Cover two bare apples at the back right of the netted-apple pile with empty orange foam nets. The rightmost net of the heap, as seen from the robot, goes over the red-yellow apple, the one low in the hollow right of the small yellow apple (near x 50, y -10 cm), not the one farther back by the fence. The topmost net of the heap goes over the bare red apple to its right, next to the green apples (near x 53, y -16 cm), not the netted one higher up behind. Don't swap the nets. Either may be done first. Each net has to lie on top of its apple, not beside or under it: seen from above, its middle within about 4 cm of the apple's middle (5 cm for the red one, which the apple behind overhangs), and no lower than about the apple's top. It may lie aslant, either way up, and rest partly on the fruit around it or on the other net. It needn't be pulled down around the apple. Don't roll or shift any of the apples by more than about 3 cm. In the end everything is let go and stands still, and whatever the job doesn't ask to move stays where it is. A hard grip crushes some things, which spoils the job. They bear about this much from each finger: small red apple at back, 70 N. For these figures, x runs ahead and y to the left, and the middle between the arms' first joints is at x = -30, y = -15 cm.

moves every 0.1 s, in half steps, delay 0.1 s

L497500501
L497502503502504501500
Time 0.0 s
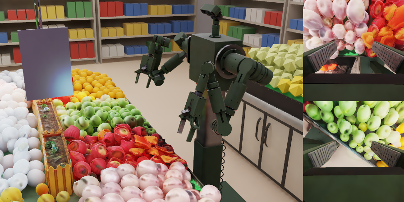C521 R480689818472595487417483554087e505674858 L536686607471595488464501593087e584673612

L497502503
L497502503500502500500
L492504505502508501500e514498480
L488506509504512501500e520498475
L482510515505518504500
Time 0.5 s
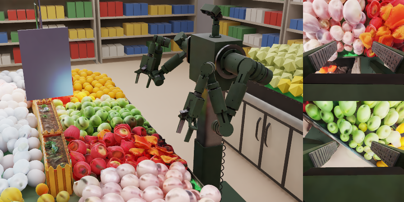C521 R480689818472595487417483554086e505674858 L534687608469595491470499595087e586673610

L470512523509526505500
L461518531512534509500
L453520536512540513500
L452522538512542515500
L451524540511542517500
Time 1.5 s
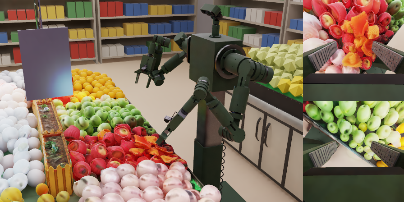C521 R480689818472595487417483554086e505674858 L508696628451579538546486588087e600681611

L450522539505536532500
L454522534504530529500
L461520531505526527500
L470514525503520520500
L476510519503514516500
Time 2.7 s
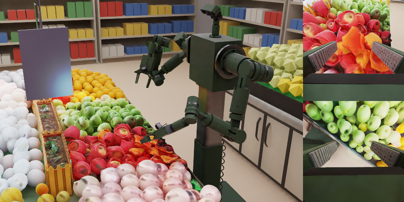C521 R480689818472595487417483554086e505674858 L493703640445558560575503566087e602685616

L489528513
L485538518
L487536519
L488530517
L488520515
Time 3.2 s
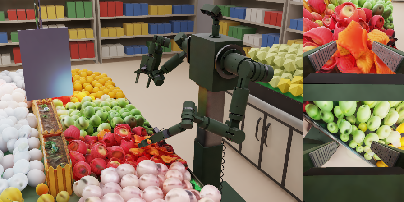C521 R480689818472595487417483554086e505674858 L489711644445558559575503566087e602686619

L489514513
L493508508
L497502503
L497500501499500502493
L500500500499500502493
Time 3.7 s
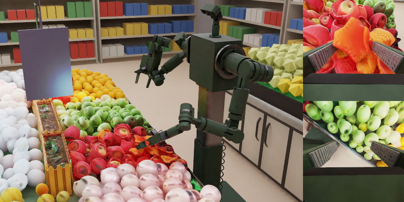C521 R480689818472595487417483554086e505674858 L487714646445558560575503566086e601687621

L500502500500500500486
L500500500500500500486
L500500500499500502486
L500500500499500502486
L500500500500500500493
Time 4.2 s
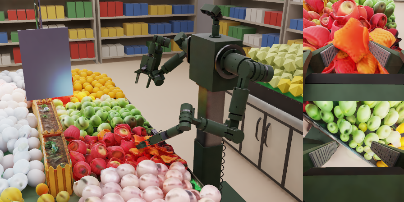C521 R480689818472595487417483554086e505674858 L487714646444558559575504566073e601687622

L500500500500500500493
L500500500500500500493
hold
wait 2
L500482500
L500464500
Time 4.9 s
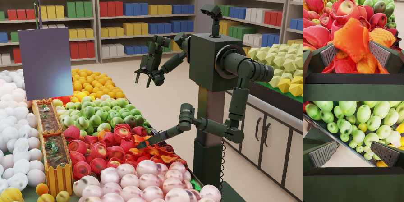C521 R480689818472595487417483554086e505674858 L487713646444558559575504566073e601687621

L495450502
L490438503
L483436506
L477436511
L480452508
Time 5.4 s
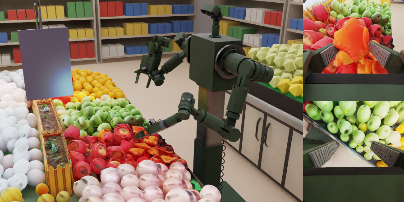C521 R480689818472595487417483554086e505674858 L485698647444558559575503567073e595683619

L485468505
L495484502
hold
hold
hold
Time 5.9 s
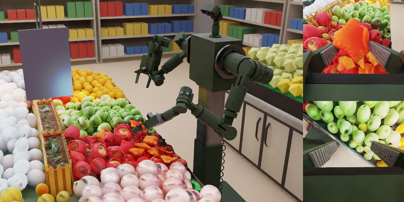C521 R480689818472595487417483554086e505674858 L483693648444558559575504566073e591681619

L492500504
L487498506500498500490
L472496513498494499490
L457494518497490501490
L437490528497486503490
L421488535497484501490
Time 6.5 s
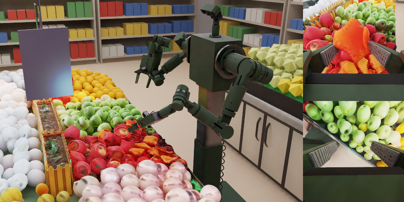C521 R480689818472595487417483554086e505674858 L472691652439559553569506572073e586680623

L408488543499482504490
L398490546498480506490
L397502548499480504490
L397510548499478504490
L402524547500478506490
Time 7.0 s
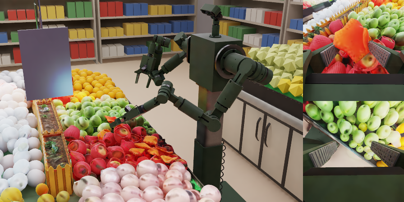C521 R480689818472595487417483554086e505674858 L447691662428557540554509584073e575677636

L404536546501480509490
L409544546502480507490
L411548544500480506490
L425544537500484506490
L438538531502488507490
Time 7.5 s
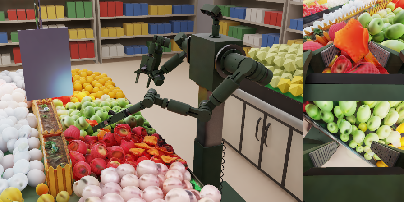C521 R480689818472595487417483554086e505674858 L421701674417551524535512593072e567671653

L449536518502490505490
L462536510501494503490
L470528502
L477524500500496500490
L484516498
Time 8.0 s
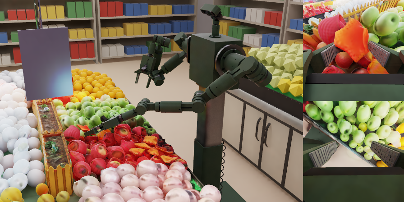C521 R480689818472595487417483554086e505674858 L408712677414547518527512596072e559660657

L489512500e483476488
L494506498e490488486
hold
hold
hold
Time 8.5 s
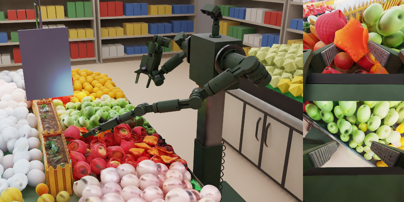C521 R480689818472595487417483554086e505674858 L407713677414547518527512596072e556654656

hold
L493500502502500501490
L488502504506498500490
L490498503504498499514
L497498501500500500515
L500500500500500500512
L500500500501500498505
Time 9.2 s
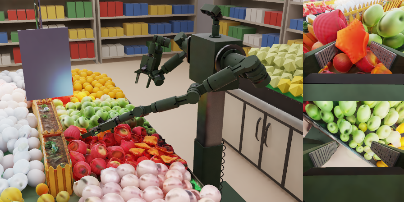C521 R480689818472595487417483554086e505674858 L405713677414547519526509596083e553648656

hold
hold
hold
L514492497
L525482494
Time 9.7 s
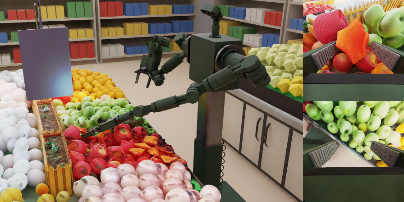C521 R480689818472595487417483554086e505674858 L405712677414547518526510596083e553649657

L538478495506498496500e550584503
L538470495502496494500e537556497
L534464495502494490500
L529460496505492487500
L520462499503494491500
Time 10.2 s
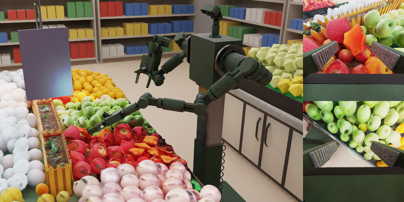C521 R480689818472595487417483554086e505674858 L415703674417554515522506597083e563665659

L515476501502496494500
L506486502e497500484
L499498504e497500480
hold
hold
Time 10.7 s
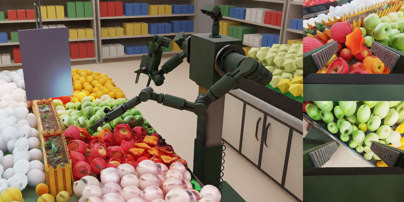C521 R480689818472595487417483554086e505674858 L417700674418556514520505598083e563666659

hold
L511494500501502498496
L520488499
L538478495499506497494
L558470493498510495500e520528469
L579466488498512493500e525534460
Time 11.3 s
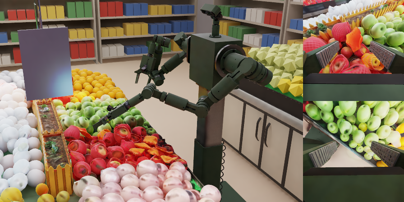C521 R480689818472595487417483554086e505674858 L426695673420558518525505597078e567670656

L595464484496514492500
L605470485498514493493
L614478484498516493493
L616490480498518493494
L615504482498518493500
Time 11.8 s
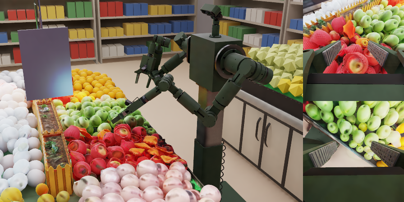C521 R480689818472595487417483554086e505674858 L453688669428564527538504592069e575678648

L613514482500518494500
L616524480500518494500e559534455
L611534481499516496500e568534459
L607542481499516496500
L590540486500514494500
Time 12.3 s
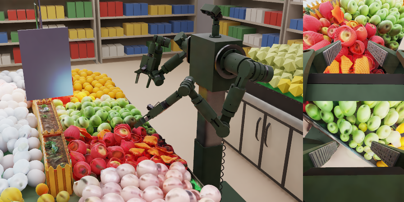C521 R480689818472595487417483554086e505674858 L488695664438568539555501584069e592688638

L572536488499512496500
L552526491501508498500
L536518494501504498500
L518510498
L504504499
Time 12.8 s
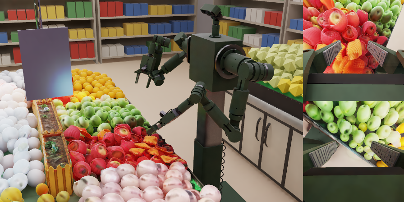C521 R480689818472595487417483554086e505674858 L500701662442569543560500580069e603692635

hold
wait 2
L497506503
L494514504500502500500
L489528507
L486538510501504498500
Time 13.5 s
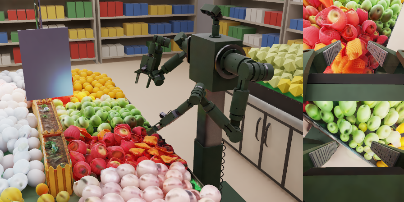C521 R480689818472595487417483554086e505674858 L499703662443569544561500580069e604692635

L488538510
L489534507
L494528506
L496520505
L497514503
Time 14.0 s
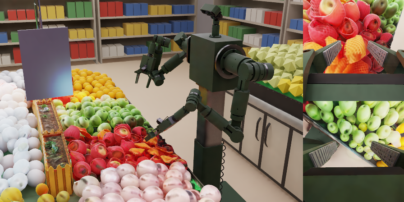C521 R480689818472595487417483554086e505674858 L496713665444570545562499579069e606693637

L499510502
L500504500500502500494
L500500500500502500494
L500500500500500500488
L500500500500500500488
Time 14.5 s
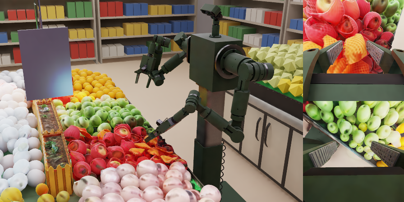C521 R480689818472595487417483554086e505674858 L496714665444570545563499578060e607693637

L500500500500500500488
L500500500500500500488
L500500500500500500494
L500500500500500500494
L500500500500500500494
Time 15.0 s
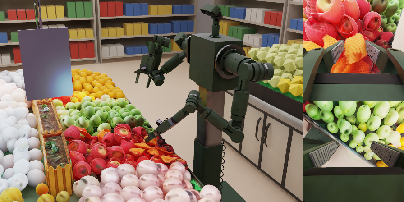C521 R480689818472595487417483554086e505674858 L496714665444570545562499578055e606693637

L500500500500500500504
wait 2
L500482500
L500466500
L496450501
L491438501
L485434501
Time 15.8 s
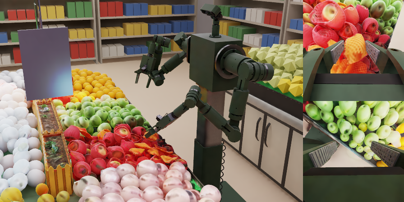C521 R480689818472595487417483554086e505674858 L496706665445570545562499578055e602691635

L479436499
L482450498
L487466500
L494484500
L498496499
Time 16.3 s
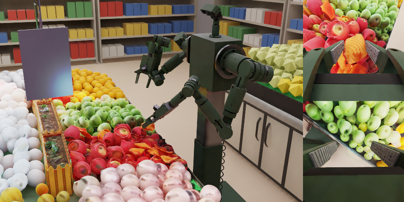C521 R480689818472595487417483554086e505674858 L492693665444570545563499578055e591687633

hold
hold
L487496500500498500500
L475494499500496500500
L454490498498492499500
L437486496498488499500
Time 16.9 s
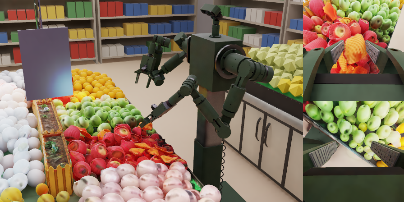C521 R480689818472595487417483554086e505674858 L486692664443570543559500580055e586684634

L417482495497486501500
L400482493496484501500
L393488495496484501500
L389494494497482503500
L389504494497482503500
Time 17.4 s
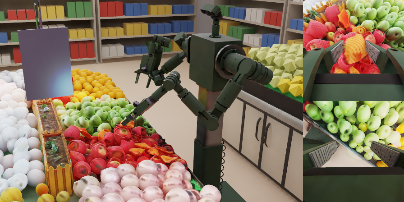C521 R480689818472595487417483554086e505674858 L459688662436571531546503589055e573675638

L391514494497482501500
L396532494499482502500
L400546495499484504500
L410552495497486503500
L420554497497488501500
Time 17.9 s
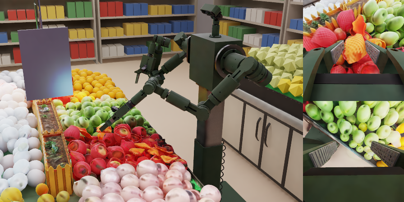C521 R480689818472595487417483554086e505674858 L432697661430569519532505595055e563665643

L439552497500490500500
L452540497499494502500
L461538501
L467536503
L473528503
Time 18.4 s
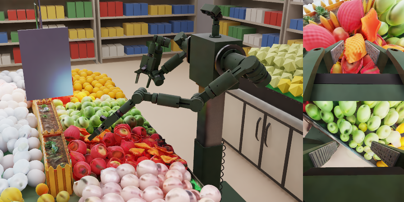C521 R480689818472595487417483554086e505674858 L416711660428568514525506597055e555653646

L482518502
L487514502
L489512502
L496504501
Le501504498
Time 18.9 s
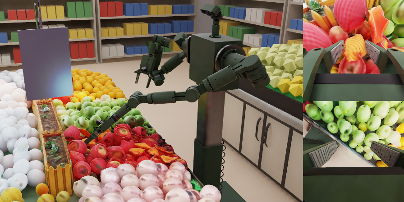C521 R480689818472595487417483554086e505674858 L412714661428568514525506597055e550644648

hold
hold
hold
L501502498500498500514
L499502497500498500510
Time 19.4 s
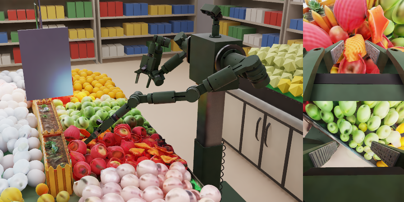C521 R480689818472595487417483554086e505674858 L413714661428568514525506597057e551644647

L499500497500500500507
hold
L507488498
L516478497
L521476495
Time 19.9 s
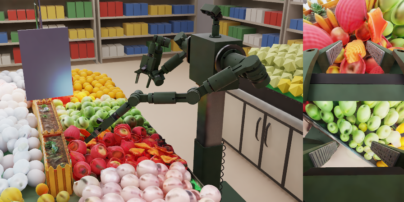C521 R480689818472595487417483554086e505674858 L414712661428568514525507597064e552647647

L521470495
L528458493506496502500
L535448491508494503500
L541438492510494502500
L546426491512494502500
